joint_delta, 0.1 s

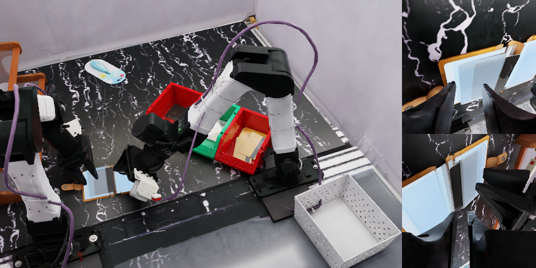R joints 71 102 45 15 -10 -97, 157 117 53, 8 75 -65, 8 65 76, 13. L joints -12 92 46 -44 20 -6, 194 199 23, -6 -34 -94, -9 -93 34, 31. Camera -579 169 964, 63 -24 -74, -36 -93 0

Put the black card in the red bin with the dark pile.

R497512497501500494499 L496526490546493493499
